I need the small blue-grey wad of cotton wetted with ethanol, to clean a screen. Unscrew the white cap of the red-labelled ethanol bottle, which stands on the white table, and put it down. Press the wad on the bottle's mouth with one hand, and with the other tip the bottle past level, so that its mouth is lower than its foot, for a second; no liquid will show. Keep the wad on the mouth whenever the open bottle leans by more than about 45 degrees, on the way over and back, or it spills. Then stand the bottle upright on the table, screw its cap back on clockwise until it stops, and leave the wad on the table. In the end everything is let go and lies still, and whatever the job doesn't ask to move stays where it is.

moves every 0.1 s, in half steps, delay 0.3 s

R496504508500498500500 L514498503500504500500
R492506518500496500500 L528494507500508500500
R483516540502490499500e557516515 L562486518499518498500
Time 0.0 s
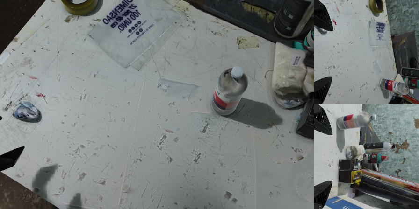C569 R580725272530527591595501468093e532699131 L417726320560560553565502424093e397707208

R474522556502484499500e572524527 L588480525501526497500e458494554
R466532574502480499500 L616474532501534497500e452494579
R462532588502478499500 L627474532499538498500
R460534594504476499500 L635470536501542497500
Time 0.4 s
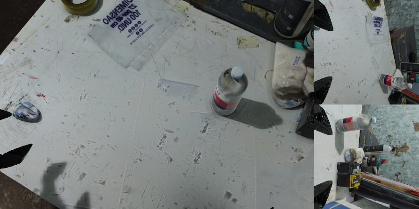C569 R577728279525526593597501474093e538703136 L428724323566559546557501418093e394707216

R462532593504476499500 L633472536501540497500
R461536591502478499500 L633472536501540497500
R462532593504478499500 L633472536501540497500
R462534593504478499500e541526587 L633472536501538497495
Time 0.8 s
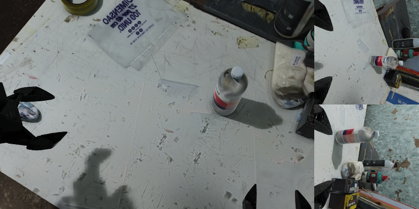C569 R569735296509525596600501490093e548710148 L453719330577558527533500406093e388705237

R462536593502478499500e540520592 L633472538501538497495
R463534590502478499500 L633472538501540497495
R467532589502480499500 L633472536499540498500
R474530584502486499500 L633472536499540498500
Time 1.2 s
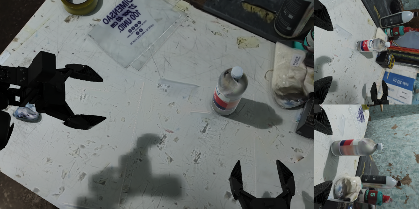C569 R563741312496523597600500504093e554716163 L477714336582556508510500400091e391702260

R478528579502490499500 L633470536499540498500
R481524564 L621474532499534498500
R488520554e515494558 L607476529501530497500
R492512537e521492539 L574484522499520498500
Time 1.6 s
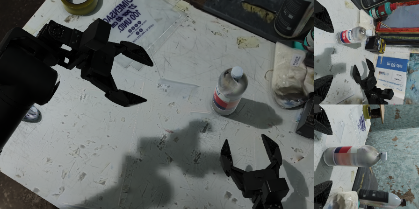C569 R557748329485521597599500516093e557718180 L503708344582555484481500402087e406695285

R496510523 L550490514499512498500
R497506510 L522496507
R499502503 L509498501e503488508
Le495492504
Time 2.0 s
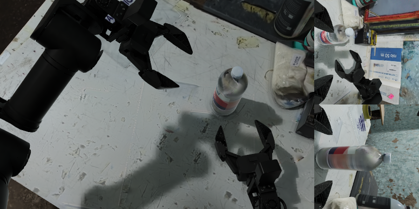C569 R554751338483521596598500517093e559718191 L522704349579553469463501407087e424687298

L496502501
hold
hold
hold
